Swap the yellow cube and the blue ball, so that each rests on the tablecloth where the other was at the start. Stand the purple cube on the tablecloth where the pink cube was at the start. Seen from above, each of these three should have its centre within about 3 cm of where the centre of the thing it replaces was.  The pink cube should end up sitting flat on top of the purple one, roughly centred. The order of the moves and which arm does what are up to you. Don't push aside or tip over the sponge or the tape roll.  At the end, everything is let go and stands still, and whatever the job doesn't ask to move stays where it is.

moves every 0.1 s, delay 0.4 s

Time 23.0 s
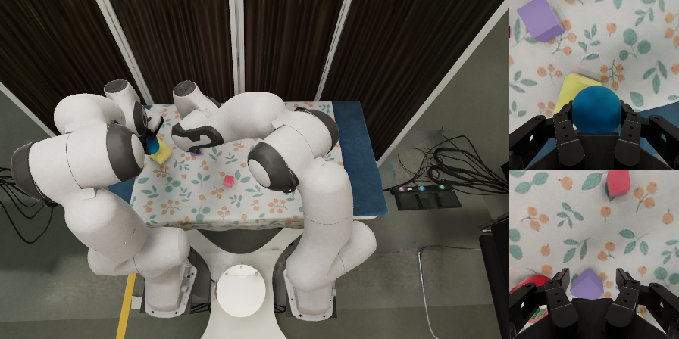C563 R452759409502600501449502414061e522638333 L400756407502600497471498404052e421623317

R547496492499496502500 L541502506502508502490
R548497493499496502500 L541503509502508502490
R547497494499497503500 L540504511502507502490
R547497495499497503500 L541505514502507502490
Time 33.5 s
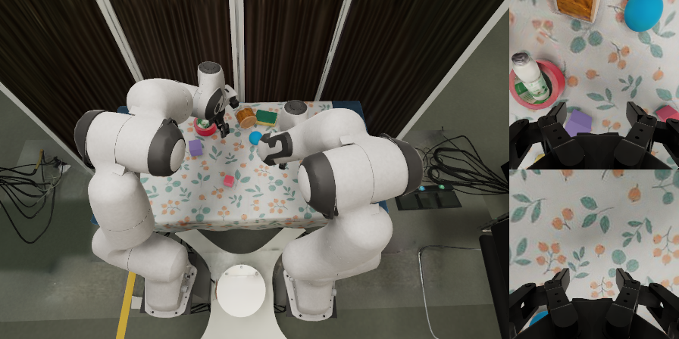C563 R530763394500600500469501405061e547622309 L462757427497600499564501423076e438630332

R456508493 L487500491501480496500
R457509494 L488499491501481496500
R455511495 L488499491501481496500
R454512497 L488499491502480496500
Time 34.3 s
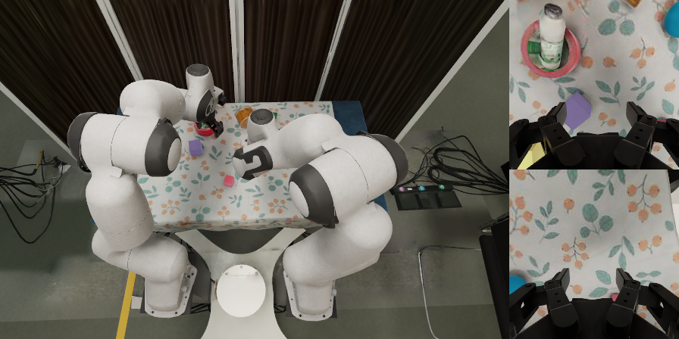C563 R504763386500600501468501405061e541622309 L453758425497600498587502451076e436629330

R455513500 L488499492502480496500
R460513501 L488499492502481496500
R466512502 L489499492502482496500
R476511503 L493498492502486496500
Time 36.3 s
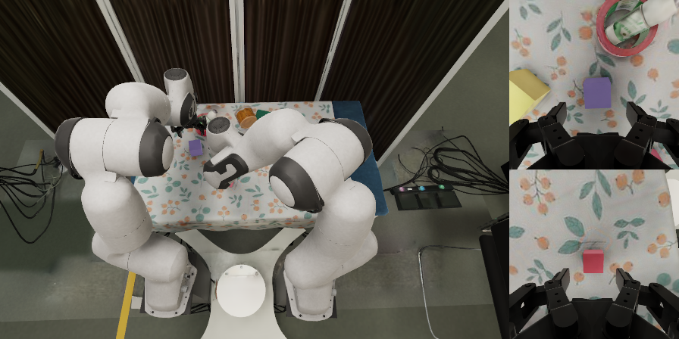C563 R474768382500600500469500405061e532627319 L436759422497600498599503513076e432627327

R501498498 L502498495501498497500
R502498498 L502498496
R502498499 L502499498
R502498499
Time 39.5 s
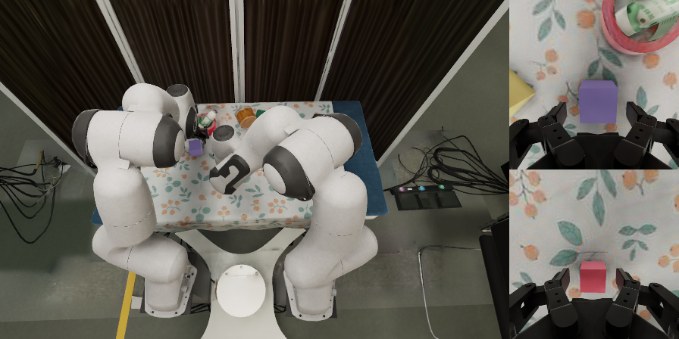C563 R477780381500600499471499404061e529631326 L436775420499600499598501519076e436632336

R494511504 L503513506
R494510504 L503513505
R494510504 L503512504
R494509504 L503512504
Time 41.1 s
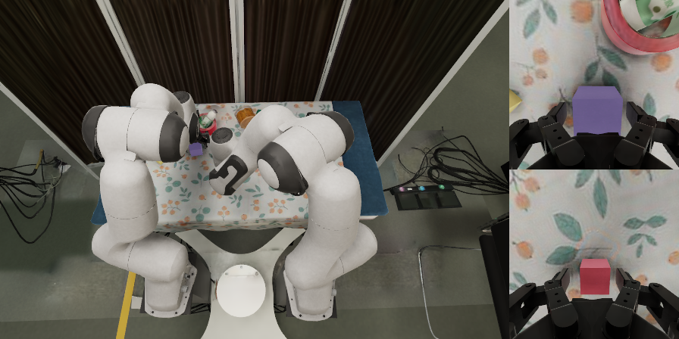C563 R475784382500600499470499405061e527634330 L437783420500600500598500519076e437636341

R501497499
R501497499
R501497498501499499460 L500499499500500500460
R501498498501499499460 L500499499500500500460
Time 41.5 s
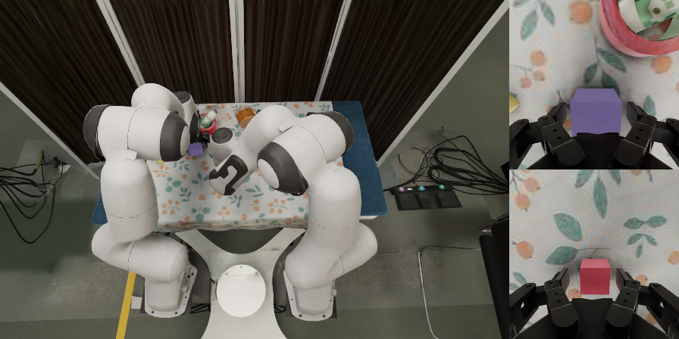C563 R475784382500600499470499405061e527634330 L437783421500600500598500519076e437637342

R502498498500500499460 L500499499500500500460
R503499498500500500460 L500499499500500500460
R504500498500500500468 L500499499500500500460
R503501498499500500468 L500499499500500500460
R502501499500500500468 L500499499500500500460
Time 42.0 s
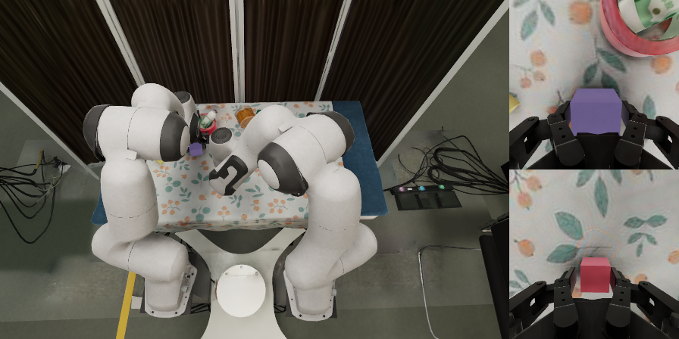C563 R474783382500600500471500404038e527634330 L437783421500600500598500519054e437637342

hold
hold
hold
hold
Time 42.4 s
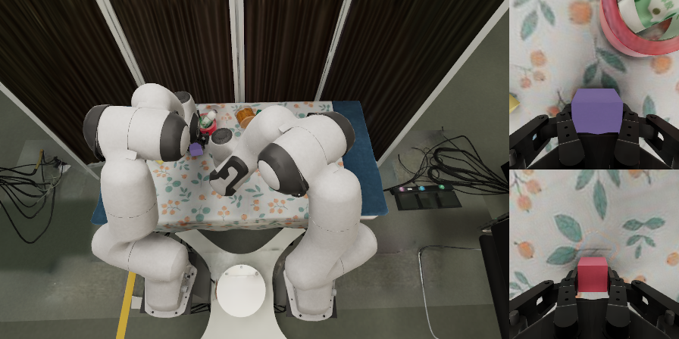C563 R475783381500600500471500404032e527633329 L437783421500600500598500519047e437637342

R499493500 L500492499
R499487500 L500486499
R499470500 L500468499
R500455499 L500452499
R500453497 L499449497
R501457496 L498452496
R502472496 L497467494
R503487495 L496482492
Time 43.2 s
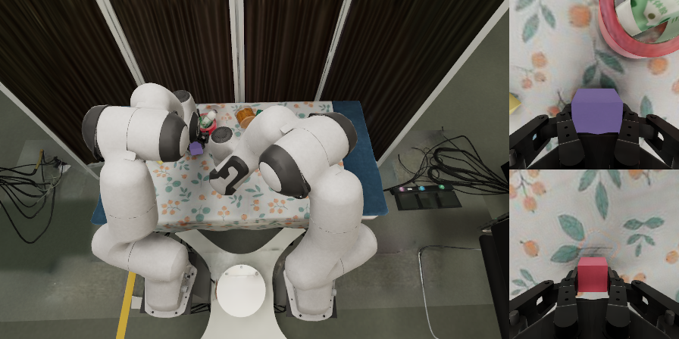C563 R475780382500600501470501405032e528632327 L437781422500600501598500519047e437635341

R502498496497499501490 L495494490498500503490
R501503496496499501490 L495499490498500503490
R500503497497499501490 L496499492498499503490
R498503498497499501490 L497497496
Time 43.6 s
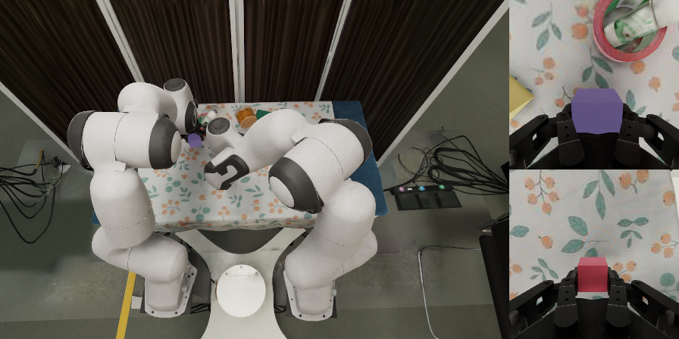C563 R475767383501600503469503405032e532627318 L438768423503600502598497519047e435631334

R498502499 L499495498
R498502500 L500495500
R498502501 L500497500
R498502502
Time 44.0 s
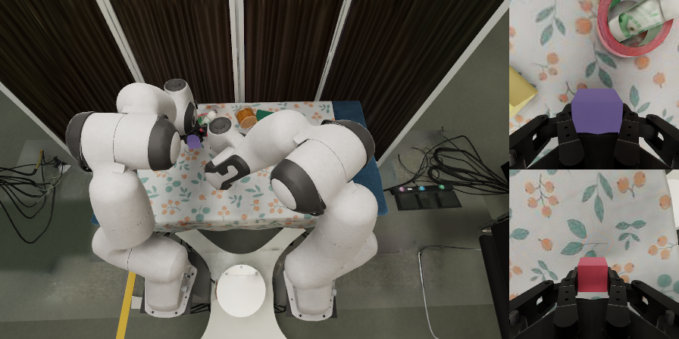C563 R476767382500600502469502405032e533626317 L437769421500600500598500519047e435630333

R498502502
R497502502
R497502502
R498501502
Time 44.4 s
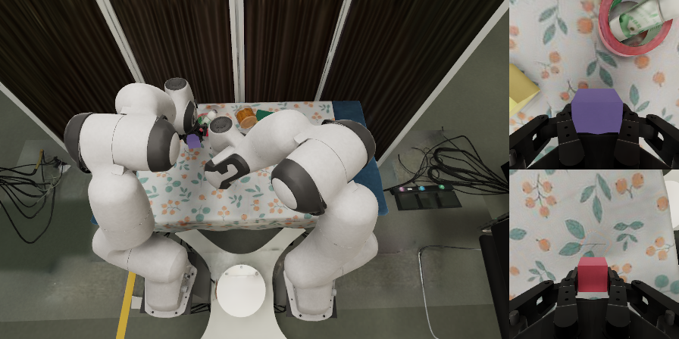C563 R476767381500600500470500405032e533626317 L437767421500600499598500519047e434629332

R499501501
hold
hold
hold
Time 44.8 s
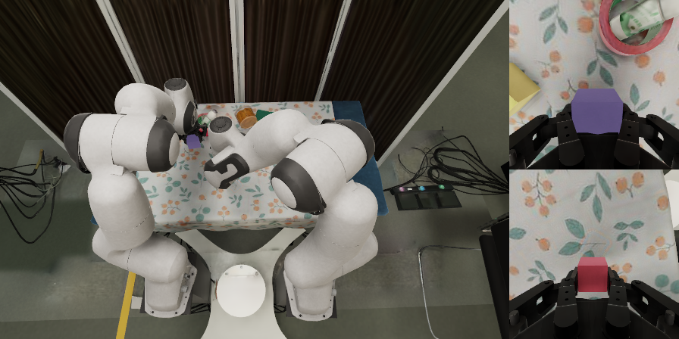C563 R475767381500600500470500405032e533626318 L437767420500600499598500519047e434629331

hold
R505498500 L504501497
R511498500 L508502493
R523496499 L518503482
R536494498 L528502472
R537493497 L529500472
R544490495 L532497468
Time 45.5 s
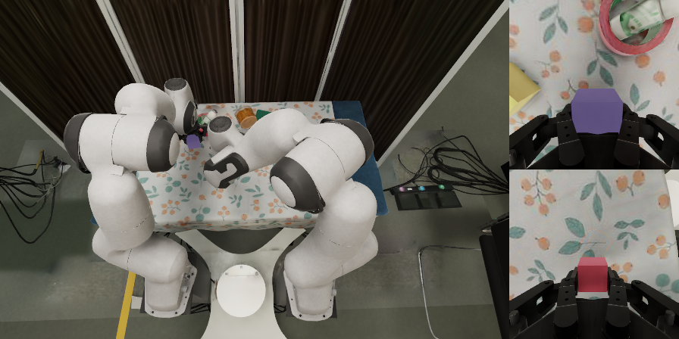C563 R475768382500600500470500405032e533626318 L437767420500600499598500519047e435629331

R546487494 L532494466
R547486493 L530493466
R549486492503500500490 L532492464
R550486492503500500490 L533492463
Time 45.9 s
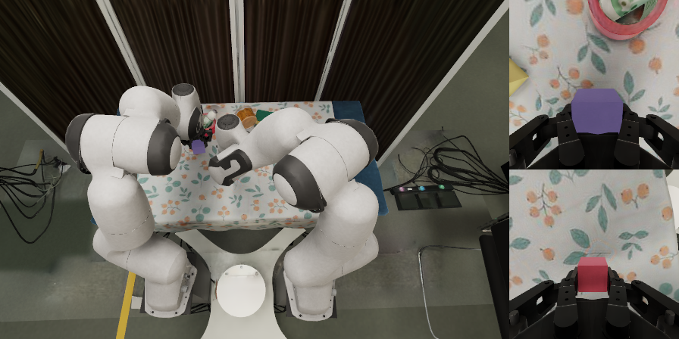C563 R482769383500600498470498405032e534626318 L444769414499600498598502520047e436628329

R548487492503500500490 L532493464
R548487492503500500490 L532495464
R548487492503500500490 L533496463
R546487492503500500490 L531497465
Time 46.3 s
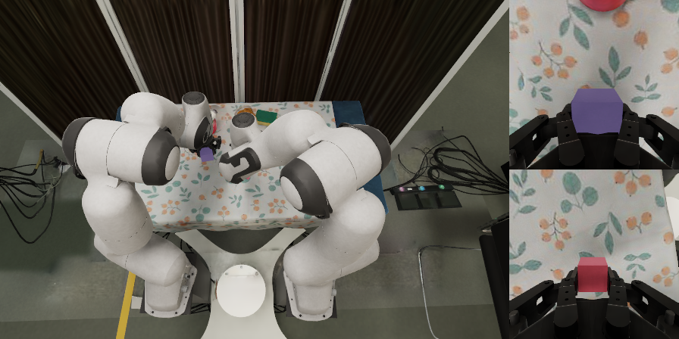C563 R494767383500600497470497405032e538624314 L453769405499600498598502519047e436626324

R543488492503500500490 L531502465
R540489492 L531507466
R533490492 L527509470
R525491492 L520516478
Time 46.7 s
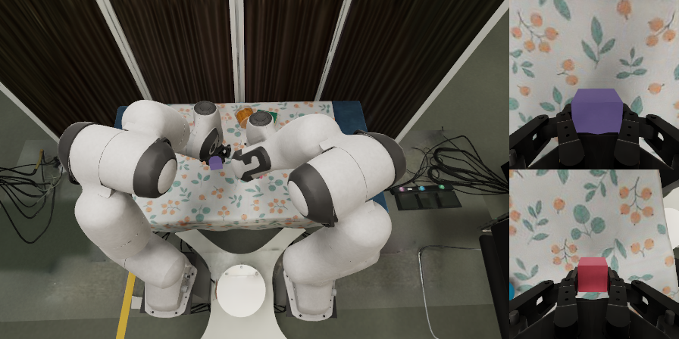C563 R508765383500600497470498404032e542622308 L464768393499600498598502519047e437624318

R519492492 L514520485
R514493492 L509523492
R511493493 L506523497
R508494493 L506524500
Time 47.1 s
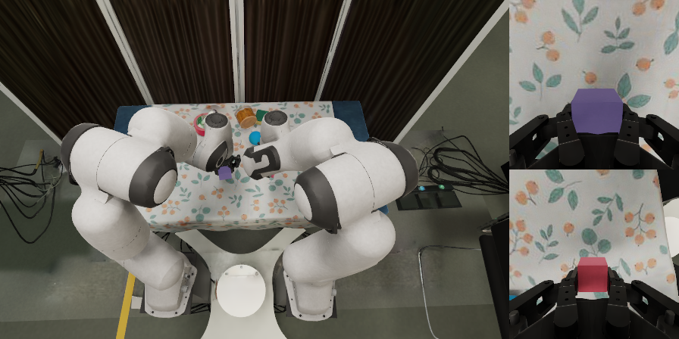C563 R517764383500600498471498404032e544621305 L472770385499600498598501519047e438623316

R507494494 L506524502
R506494493 L506522502
R506494493 L506521503
R506494493 L506519503
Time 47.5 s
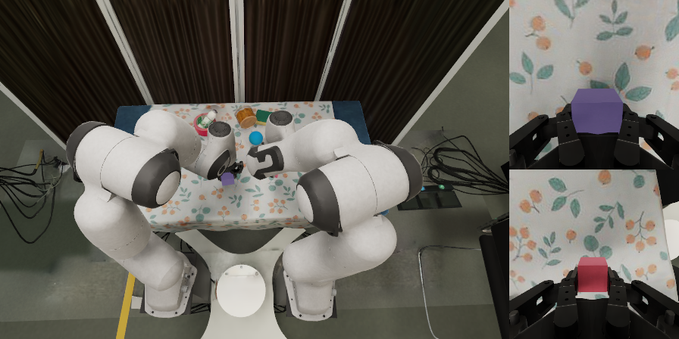C563 R520763382500600498471498404032e545620303 L474774381499600499598501519047e440624317

R505495494 L507515504
R503496496 L507515504
R501497498 L507515505
L507514505
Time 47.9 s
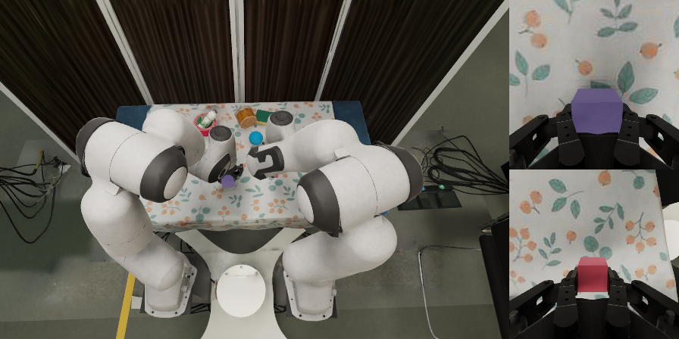C563 R521763382500600499471499404032e545620302 L473778381499600499598501518047e442625320

R499501501 L507513505
R498502502 L507511506
R498503502 L507509506
R498503502 L507508506
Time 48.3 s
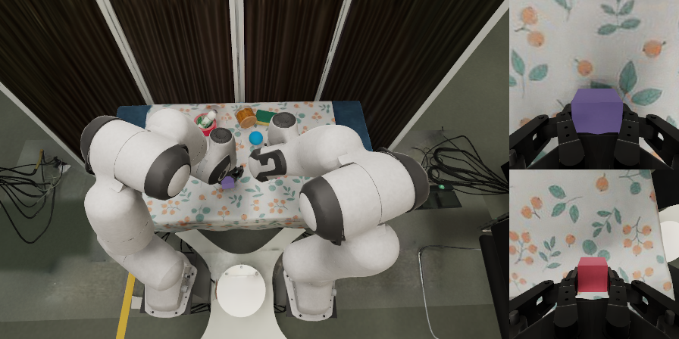C563 R522761380500600500470500405032e546620299 L473780380498600500598502518047e443626322

R498503502 L507508506
R498503502 L506508505
R498503501 L504507504
R498503501 L501504503
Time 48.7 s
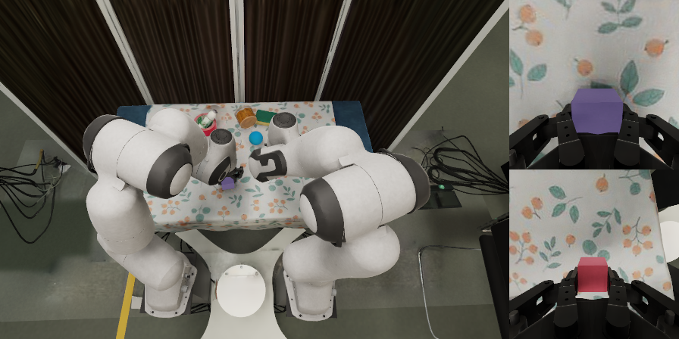C563 R522761380500600500470500405032e546619298 L473781380498600500598502518047e444627323

R498503501 L499501502
R499503501 L499501501
R499502502 L498501501
R500501502 L498501500
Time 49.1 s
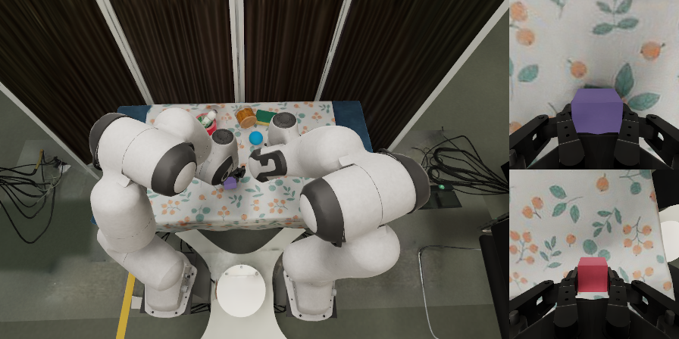C563 R522761381500600500470500404032e546619298 L475783381500600500598501520047e446628324

R500499502
R500499502
R499499501
R500499501
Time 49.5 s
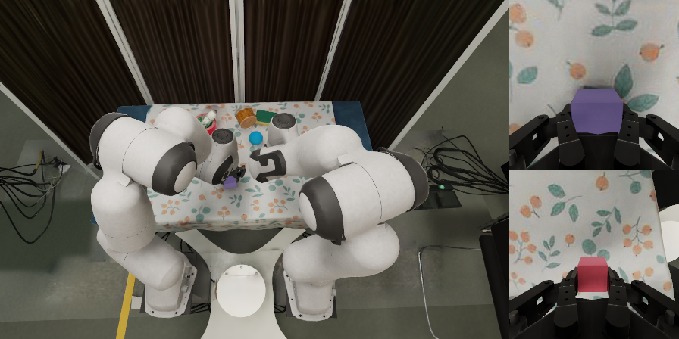C563 R522762380500600500471500404032e546620299 L475783382500600500598500520047e446628325

hold
hold
hold
hold
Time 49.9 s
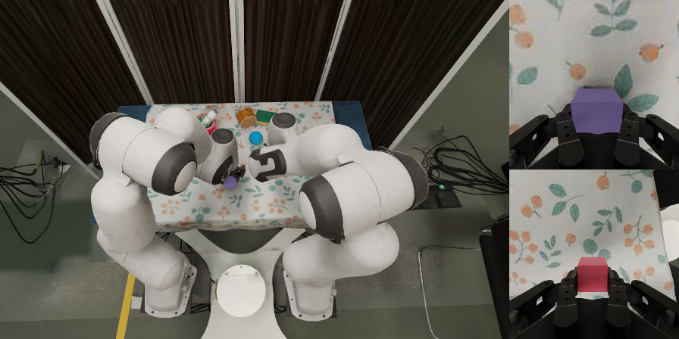C563 R522762381500600500470500404032e546620300 L475783382500600500598500519047e446628325

L499501500500500500530
L499501500500500500530
L499501499500500500530
L500500500500500500524
L502497500501501499512
L504495500
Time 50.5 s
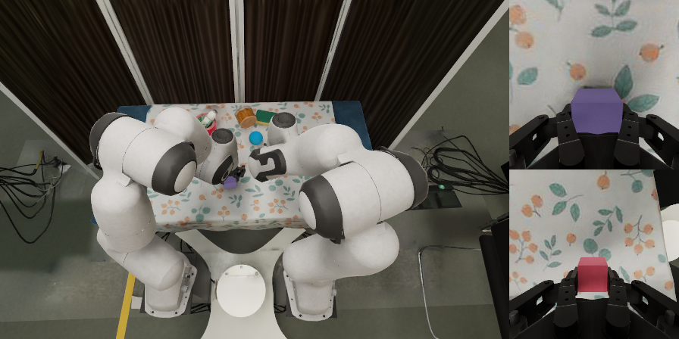C563 R522762381500600500470500404032e546620300 L475783382500600500598500519050e446628325

L505494500
L504494499
L502494499
L501495499
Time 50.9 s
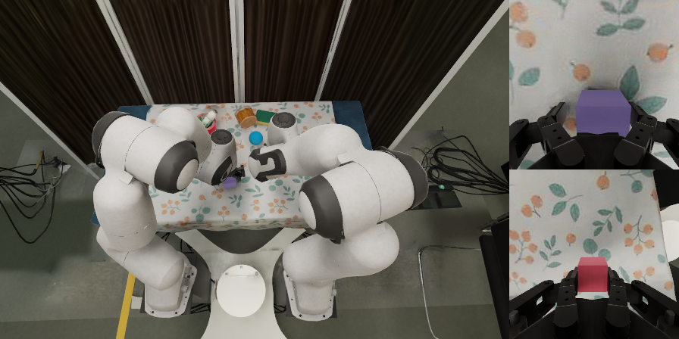C563 R522762381500600500470500404032e546620300 L474785382499600499598501519077e446629326

L500495499
L500495499
L500490498
L499486498
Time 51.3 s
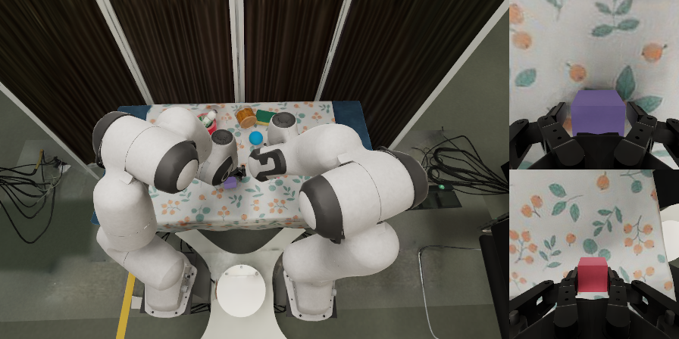C563 R522762381500600500470500404032e546620300 L475785382500600500598500519077e446629326

L498473496
L497461495
L496463495
R495500500500499500490 L492458495500500501508
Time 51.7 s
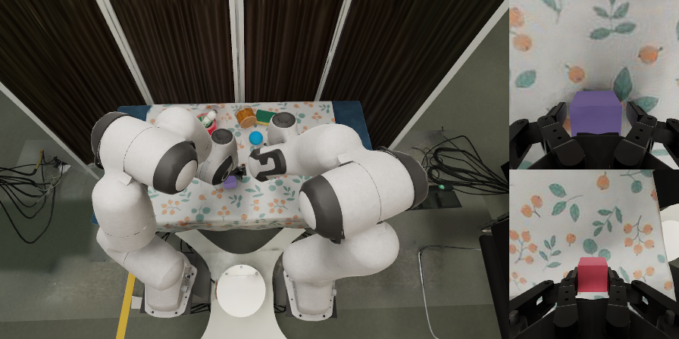C563 R522762381500600500470500404032e546620300 L476783383501600501598499519077e445628325

R490500500500497500490 L488456495500500502508
R489500500500497500490 L487465494500500503508
R476498500500493500490 L474470496
R465497500500490500490 L462476497500499503500
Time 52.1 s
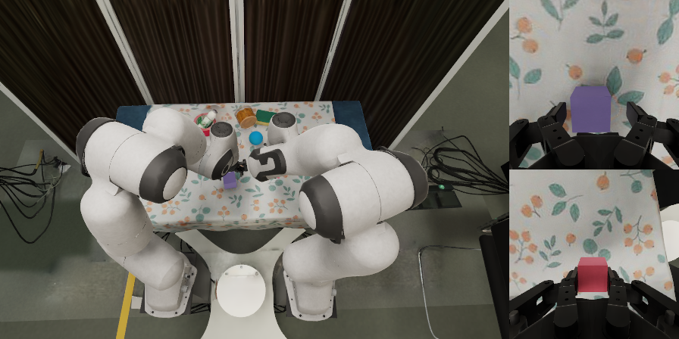C563 R522762381500600500470500404032e546620300 L477774383502600500598498519077e441625318

R465497500500490500490 L461485498500499503500
R460495500500488500490 L453491499
R457494501500488500490 L449496500
R458493501500488500490 L449500500500501503500
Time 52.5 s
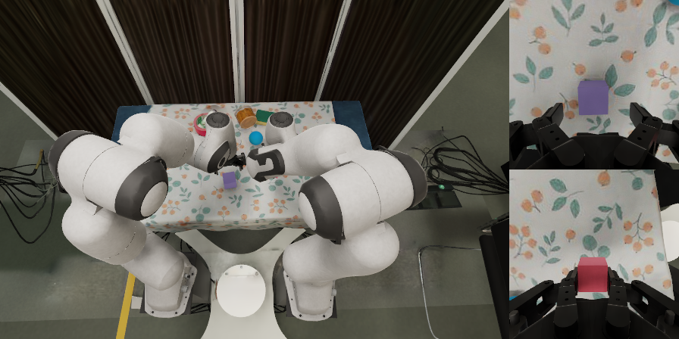C563 R519761381500600500474500404032e546620300 L475763383503600500598498518085e434621309

R455493502500487500490 L446502501500501503500
R454493502499486500490 L445503501500501503500
R457494502499486500490 L449504501500501503500
R455495502499486500490 L449504501
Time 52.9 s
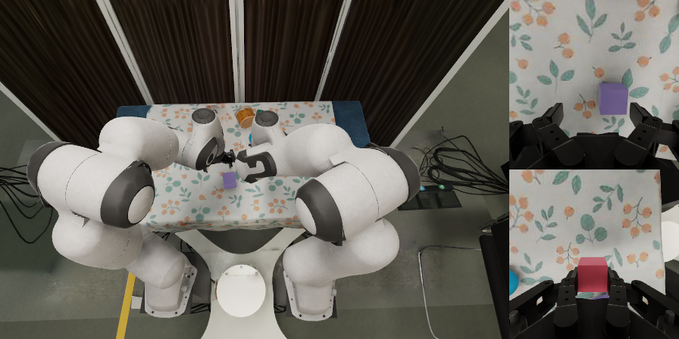C563 R508759381500600501485501401032e544620300 L464760384503600500598497520085e429620304

R454497502500486499490 L448504501
R457498502500487499490 L452504501501501502500
R457506502500486499490 L452503501501501502500
R459512503500486499490 L454502501502502502500
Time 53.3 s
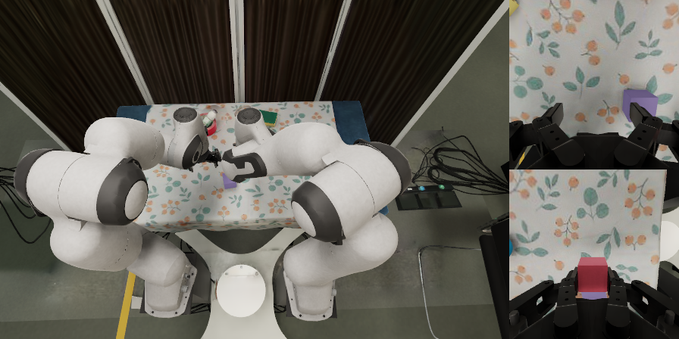C563 R495756381499600500498500400032e541620302 L450761385502600499598498520085e426620303

R470513503500489499490 L464501500502502502500
R479520504500493499490 L473500499502501502500
R487523504501495499490 L481500498501501503500
R491524504502496499490 L485500498501502503500
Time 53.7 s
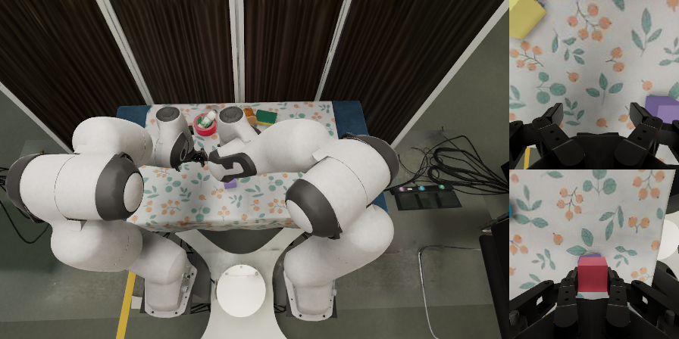C563 R482755380499600500510500401032e538621306 L437762386502600499598498520085e424620303

R493520503502497500490 L488500497501502503500
R494517503 L489500497
R495514503 L490500497
R495511504 L490500497
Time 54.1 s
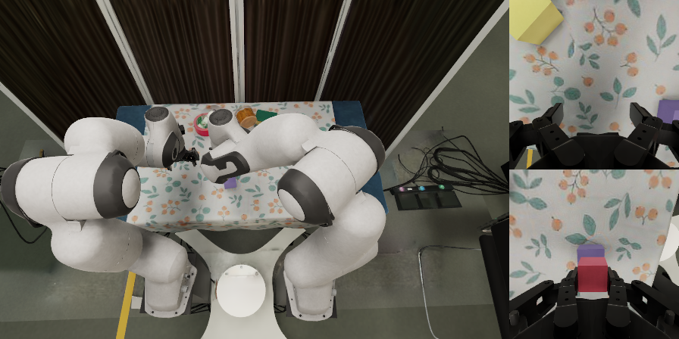C563 R476761381500600498518498402032e535624312 L430761386502600499598498520085e422620302

R496511504 L491501497
R497510504 L492501497
R497510504 L495500498
R497510503503501500490
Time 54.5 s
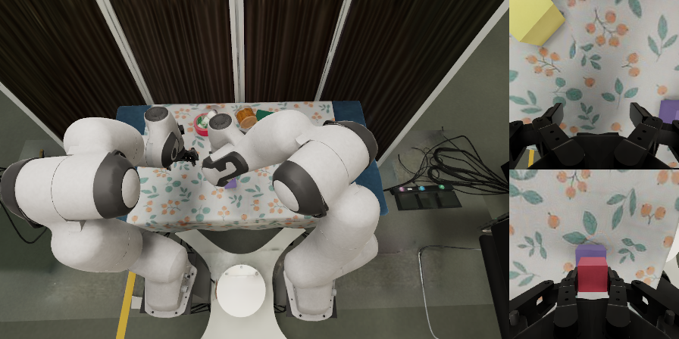C563 R475766380500600498520498402032e533625316 L430761386501600500598499520085e422619302

R496507503503502500490
R496504503503502500490
R496502502
R496500503
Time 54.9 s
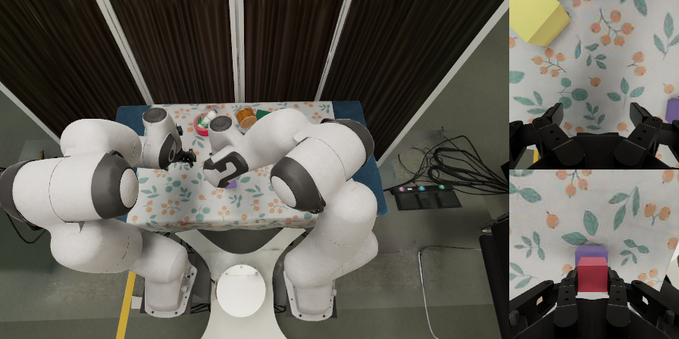C563 R475768381500600498520498402032e532626318 L427762386500600500598500518085e421619301

R496500502
R496500501
R498501500
hold
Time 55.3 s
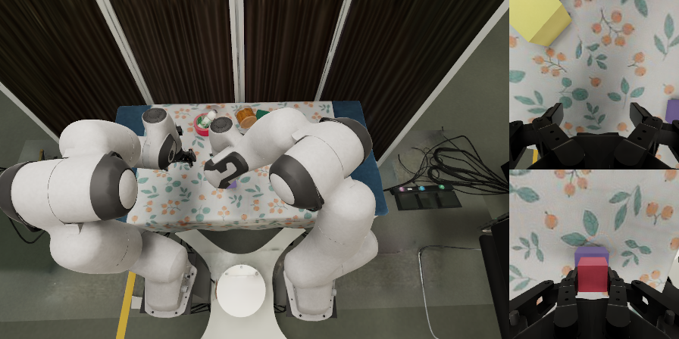C563 R475770381500600498520498402032e532627320 L427761386500600500598500519085e421619301

hold
hold
hold
hold
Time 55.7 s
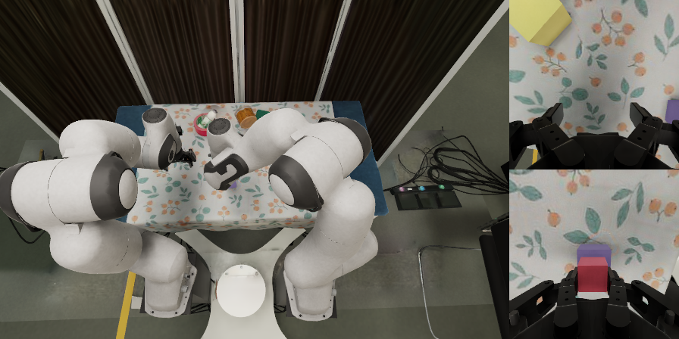C563 R474770381500600500519500402032e532627320 L427761386500600500598500519085e421619301

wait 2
R500499499500499500529
R500499499500499500529
R500499499500499500529
R500499499500500500522
R500499499500500500510
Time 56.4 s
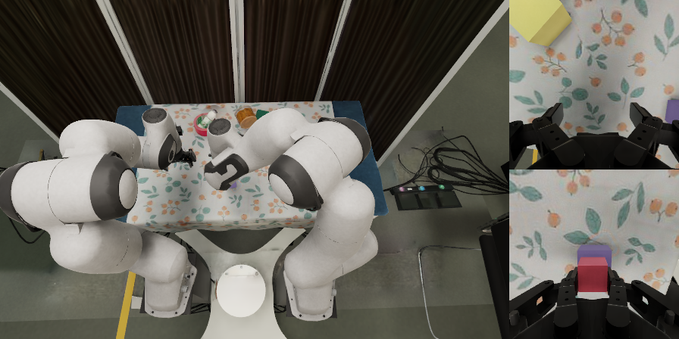C563 R474770381500600500519500402032e532627320 L427761386500600500598500519085e421619301

hold
hold
hold
hold
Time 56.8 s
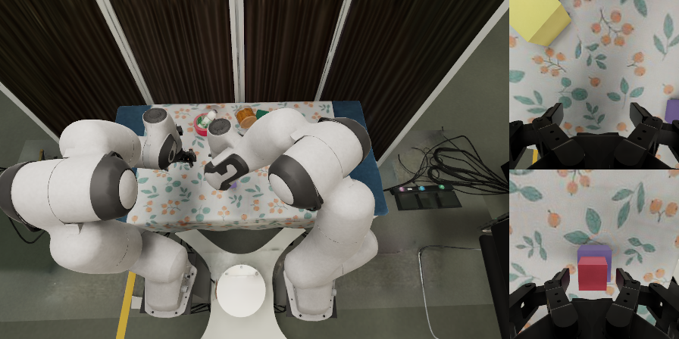C563 R474770381500600500519500402061e532627320 L428761386500600500598500519085e421619301

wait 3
R501494500
R501489500
R501474500
R501460500
R506447495499500500523
R509439490499500500523
R515444484499499500522
R520452477499499500510
R520467477
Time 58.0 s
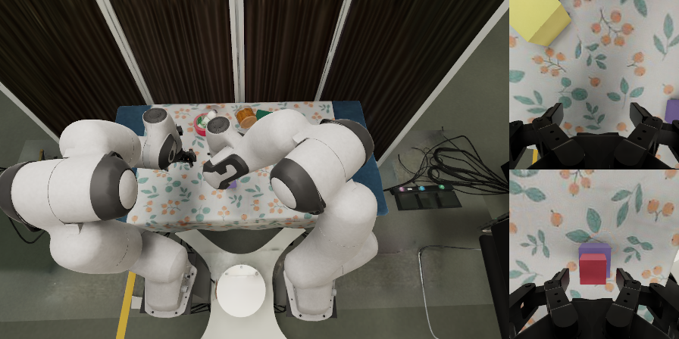C563 R474765381500600501518501402062e533626316 L428761386500600500598500519085e421619301

R517478480
R511488486
R506494491
R503497494498499502500
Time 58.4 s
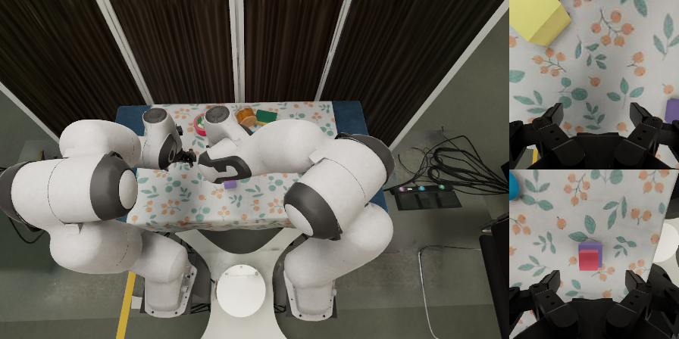C563 R476750379501600501518501402085e538621304 L428761386500600500598500519085e421619301

R501498496497499502500
R502498497
R502497499
R501497500
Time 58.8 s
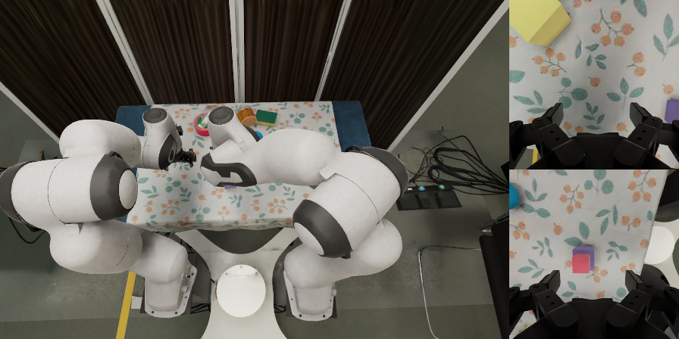C563 R480746375501600502518502402085e541620296 L428761386500600500598500519085e421619301

R500497500
hold
hold
hold
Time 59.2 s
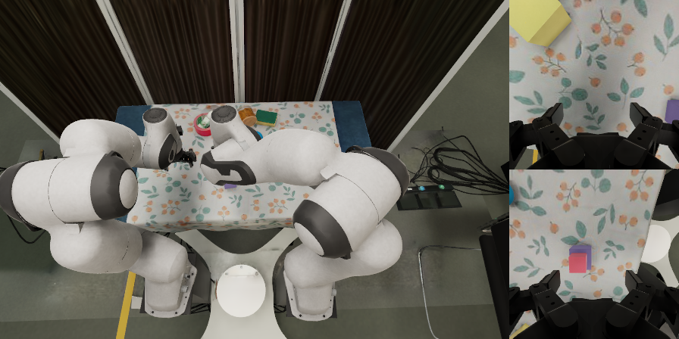C563 R480747375500600500519500402085e541620296 L428761386500600500598500519085e421619301

hold
hold
hold
hold
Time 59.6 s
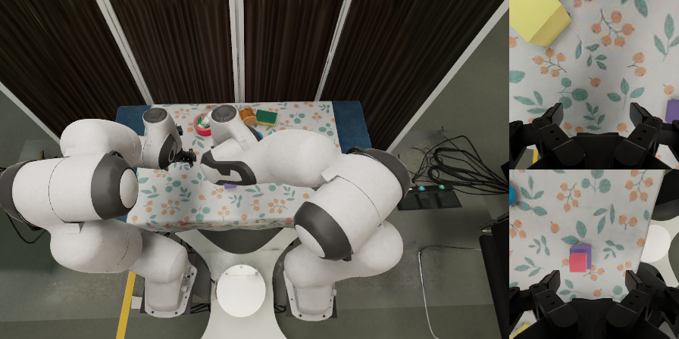C563 R480746374500600500519500402085e541620295 L428762386500600500598500519085e421619301

hold
hold
hold
hold
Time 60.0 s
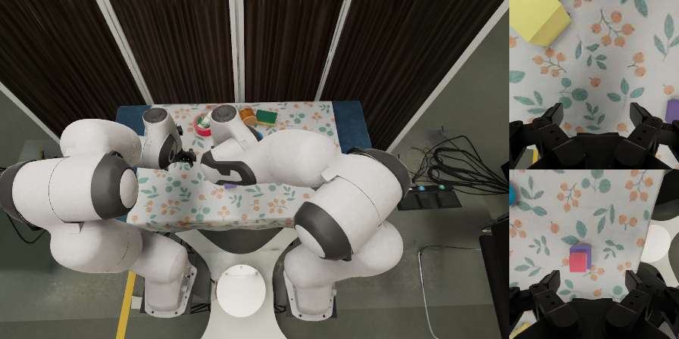C563 R480746374500600500519500402085e541620295 L428762386500600500598500519085e421619301

hold
hold
hold
hold
